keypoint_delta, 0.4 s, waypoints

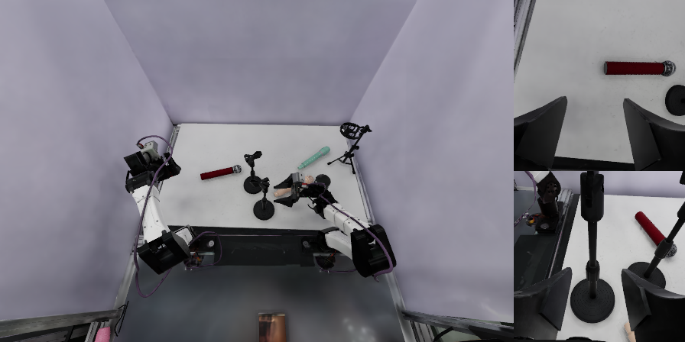R 75 781 349, -100 1 2, 2 -3 100, 61. L -395 742 450, 1 63 78, 94 -27 20, 66. Camera 978, -1 86 51, 100 1 0

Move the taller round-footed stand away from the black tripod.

R500506498500496503499502494 L498497499504491507496495506
